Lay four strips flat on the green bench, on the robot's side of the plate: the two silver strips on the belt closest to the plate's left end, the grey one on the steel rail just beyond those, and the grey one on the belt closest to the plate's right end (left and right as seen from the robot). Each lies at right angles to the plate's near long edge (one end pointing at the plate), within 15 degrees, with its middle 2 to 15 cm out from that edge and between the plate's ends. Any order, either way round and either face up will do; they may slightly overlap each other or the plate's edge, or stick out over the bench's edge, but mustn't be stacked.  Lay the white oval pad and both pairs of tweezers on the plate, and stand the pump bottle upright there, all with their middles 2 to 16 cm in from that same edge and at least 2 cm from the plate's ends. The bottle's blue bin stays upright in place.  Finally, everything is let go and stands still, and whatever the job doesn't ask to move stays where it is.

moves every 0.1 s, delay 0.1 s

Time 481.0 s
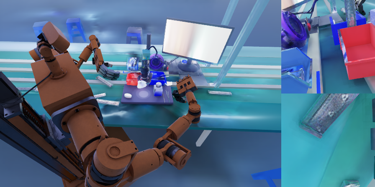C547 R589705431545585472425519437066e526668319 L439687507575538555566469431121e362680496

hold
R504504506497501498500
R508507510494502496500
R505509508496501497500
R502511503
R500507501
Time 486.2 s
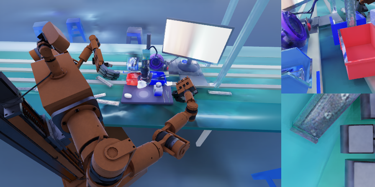C547 R591712436547582468425518437026e525663327 L439687507575538555566469431121e362680496

R501492500
R501491500
R500492500
R500495500
hold
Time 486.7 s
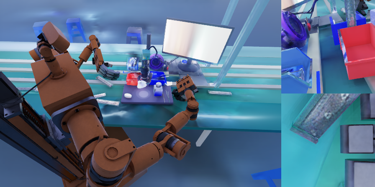C547 R591709436546582467424518437026e526663325 L439687507575538555566469431121e362680496

hold
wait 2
R499495493501504500500
R497490486501507501500
R496488477500509500500
R494486473500510500500
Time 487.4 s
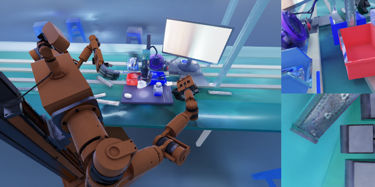C547 R590705432543584465420517442026e525668320 L439687507575538555566469431121e362680496

R491488471498509500500
R489490470497508501500
R486490469496509500500e491515484
R482491469494510501500e487515489
R480493469494512500500
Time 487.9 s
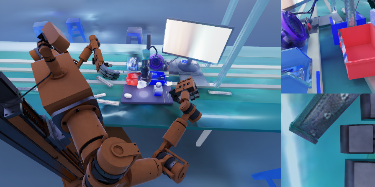C547 R582700417532583455411511457026e523677307 L439687507575538555566469431121e362680496

R478494469494514499500
R475498470495516499500
R474500471496517498500
R473503473498518497500
R472506475499519497500
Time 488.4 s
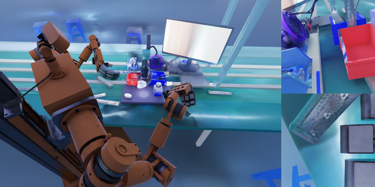C547 R569698402518579441402509483026e510685307 L439687507575538555566469431121e362680496

R473509479500519497500
R474511483501519496500e458511503
R475513487501518496500e462508504
R478514491501518496500
R480515496501518496500
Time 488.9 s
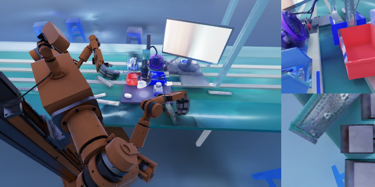C547 R555704393500580440403514518026e488691310 L439687507575538555566469431121e362680496

R481515500501518496500
R485512502501515497500e494495514
R489510503501512498500e508495512
R496509502500507498500
R499509500499503499500
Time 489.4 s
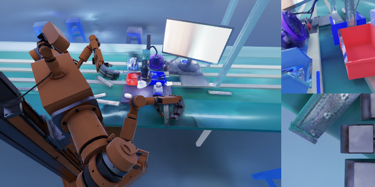C547 R547712393488581443412517544026e479690316 L439687507575538555566469431121e362680496

R500506500
R500502500e515501497
R500500500500500499524e519501497
R501498499500500499524
R501496500500500500520
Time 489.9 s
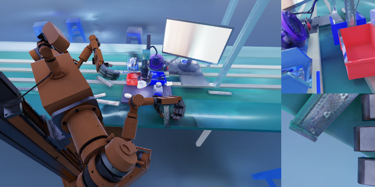C547 R547712393488582444413519545046e483690316 L439687507575538555566469431121e362680496

R500494500500500500511
R500496500e510499500
Re509499499
hold
hold
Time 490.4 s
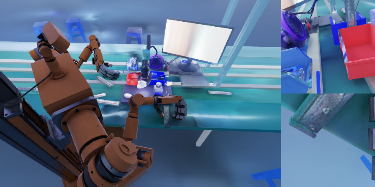C547 R547711393488581443413519545061e486690316 L439687507575538555566469431121e362680496

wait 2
R500492500501500501506
R500483500501499501506
R502478495506496505508
R504477490511493509508e521505480
R506475486514491512509e526506472
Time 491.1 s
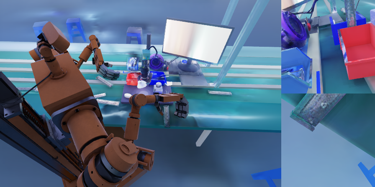C547 R548703391485585450409509542073e490690313 L439687507575538555566469431121e362680496

R505474484515490514509
R505471483516490514510
R503471483516491515509
R502468482516491515510
R501467481516491515508
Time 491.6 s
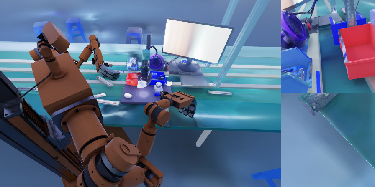C547 R550689384470591470406478525093e500691301 L439687507575538555566469431121e362680496

R499464480518491515511
R498463478518491515509
R497461476519491514511
R495460474520492514508e513497472
R494460473520493513500e507499473
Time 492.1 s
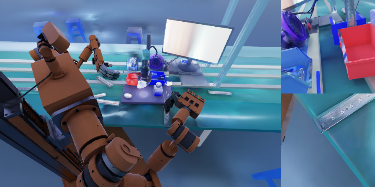C547 R549669373450586493414449497113e508689291 L439687507575538555566469431121e362680496

R494460472520493512500
R493464476519494511500
R493469478517495509500
R495476483513497507500
R495482487509498505500
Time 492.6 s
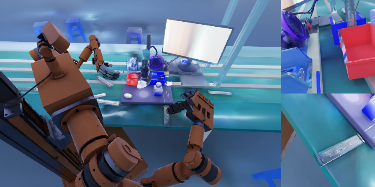C547 R546650360434574514426439470114e508690282 L439687507575538555566469431121e362680496

R498491493505499502500
R499498498
hold
hold
L500499499e500499501
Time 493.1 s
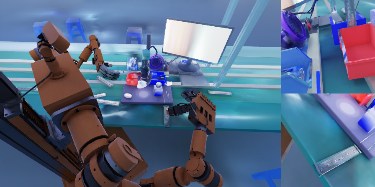C547 R545647357431570518429439465114e507690282 L439687507575538555566469431121e362680497

L501497497501502500500e499496504
L503495495502505501500e498491510
L503493492503508502500e496487515
L501492490504509502500e494483518
L499491488504510503500e491479519
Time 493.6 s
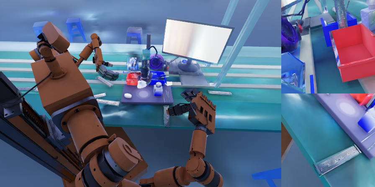C547 R545647357431570518429439465114e507690282 L440685504579538549559473424121e360674502

L495492486503511505500e489475522
L491494486503511506500e487471523
L486496487502511507500e484468523
L480497488501510509500e482464522
L474499489501508511500e479461520
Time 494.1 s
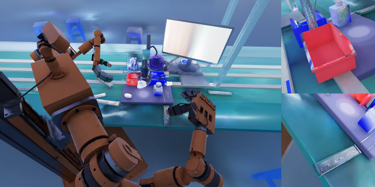C547 R545647357431570518429439465114e507690282 L435682497582544535547482413121e354661512

L469500491500505512500e475459517
L464500493498503512500e473458514
L460500494497501513500e472457510
L458500496497498514500e471457506
L458498497496495514500e470458502
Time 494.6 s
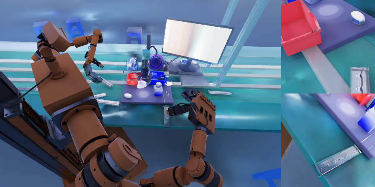C547 R545647357431570518429439465114e507690282 L417683493572563528544490411121e341640519

L458497497495493513500e470460498
L459496497495491511500e470462495
L462495497495490510500e471465492
L466495496494490510500e475470490
L471495496495490508500e478475490
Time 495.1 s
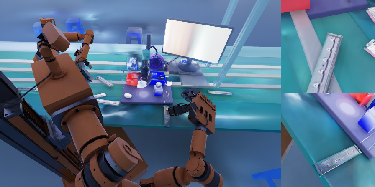C547 R545647357431570518429439465114e507690282 L396681491552580530558493419121e326621517

L476495496496490506500e480479489
L481496497496492505500e484484490
L487497498497494504500e489489493
L492499498499496502500e493493496
L497500498e497497498
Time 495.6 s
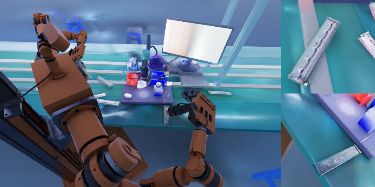C547 R545647357431570518429439465114e507690282 L386679490540586531569494428121e318611513

hold
hold
hold
hold
L506506494502505500488
L512512488504510500488
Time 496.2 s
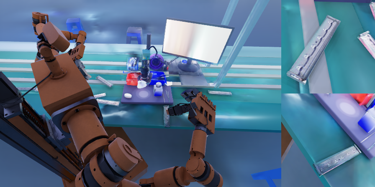C547 R545647357431570518429439465114e507690282 L386680489540586532569494428114e318612513

L523517478505515498494
L530521470506519497489
L537521462503518497492
L541519456499515497489
L542516453496512497492
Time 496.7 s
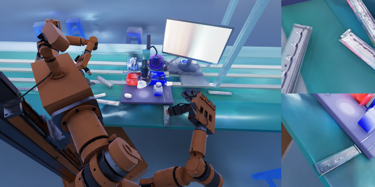C547 R545647357431570518429439465114e507690282 L402690471552583523544497410090e338629519

L541514452494511498489
L541513452493509499493
L541513452493508499489
L540513453494507499500
L539514454494507499500
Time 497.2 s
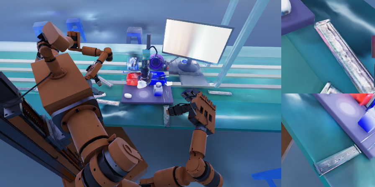C547 R545647357431570518429439465114e507690282 L422696449556582507531487406068e364647518

L534513460495506499500
L528513467497505499500
L521511476498503499500
L516509482499502499500
L508505491
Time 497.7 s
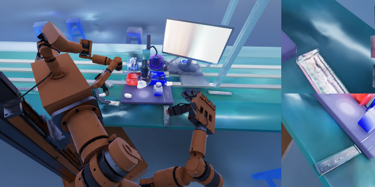C547 R545647357431570518429439465114e507690282 L437703432558582497523480405068e384658508

L502502497
hold
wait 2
L502506501
L504512501
L502513501
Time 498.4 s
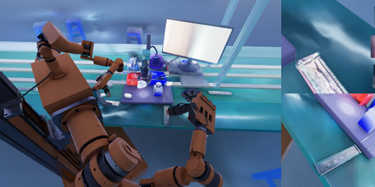C547 R545647357431570518429439465114e507690282 L439706431558582497523480405068e387659506

L500511500
L500506500
L500502500
hold
hold
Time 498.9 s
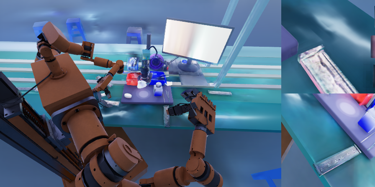C547 R545647357431570518429439465114e507690282 L439709431558582497522480405068e387660505

L500501500
L500502500
L500502500
L500503500
L500503500
hold
L500502500
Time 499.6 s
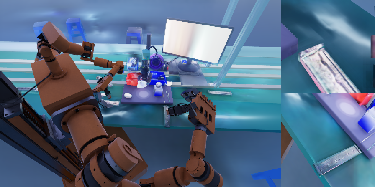C547 R545647357431570518429439465114e507690282 L439710431558582497523480405068e387661505

L500502500
L500503500
L500503500
L500500500
L500500500
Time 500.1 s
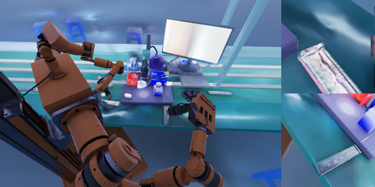C547 R545647357431570518429439465114e507690282 L439711431558581496522479405068e387661505

hold
hold
L500501499500500500489
L499501498500500500489
L499503497500500500494
L499505495500500500491
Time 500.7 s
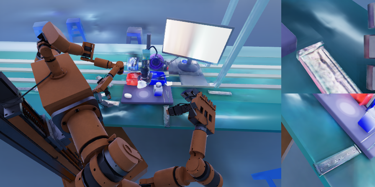C547 R545647357431570518429439465114e507690282 L439711431558581496522480405052e387661505

L500504495
L500503497
L500502498500500500492
L500501499500500500491
L500501499500500500493
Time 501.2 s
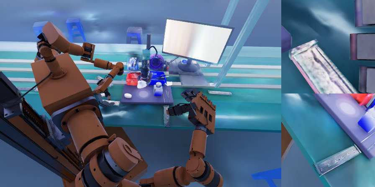C547 R545647357431570518429439465114e507690282 L439713429557582496522480404039e387662504

L500501499500500500492
hold
hold
hold
hold
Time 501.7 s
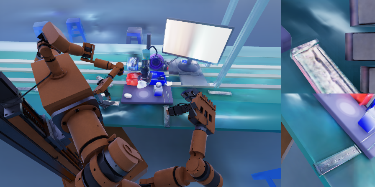C547 R545647357431570518429439465114e507690282 L439713429557582496522480404031e387662504

hold
L500500500500500500493
L500500500500500500493
hold
hold
hold
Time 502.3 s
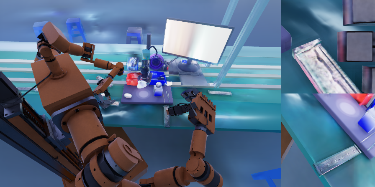C547 R545647357431570518429439465114e507690282 L439713429557582496522480404023e387662504

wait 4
L500497500
L500494500
L500490500
L500487500
L501487500
L501489500
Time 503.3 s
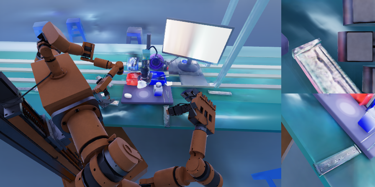C547 R545647357431570518429439465114e507690282 L438710429557582496522480404023e387661505

L500494500
hold
hold
hold
L507492498499495499500
L512485494499489498500
